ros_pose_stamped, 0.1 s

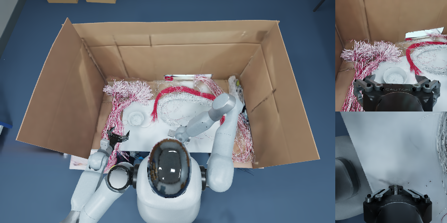R 258 -73 11, 1 0 -100, 94 -35 1, 7. L 305 319 229, 79 -22 -56, -28 -96 -1, 101. Camera -17 3 1393, 36 1 -93, 3 -100 0
right_pose: {position: {x: 0.2575, y: -0.0732, z: 0.0114}, orientation: {x: 0.822, y: 0.570, z: 0.006, w: 0.003}}
right_gripper: {position: 0.0072}
left_pose: {position: {x: 0.3049, y: 0.3194, z: 0.2286}, orientation: {x: 0.876, y: -0.126, z: 0.462, w: 0.062}}
left_gripper: {position: 0.1010}

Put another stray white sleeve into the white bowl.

right_pose: {position: {x: 0.2540, y: -0.0744, z: 0.0094}, orientation: {x: 0.821, y: 0.571, z: 0.001, w: 0.001}}
right_gripper: {position: 0.0000}
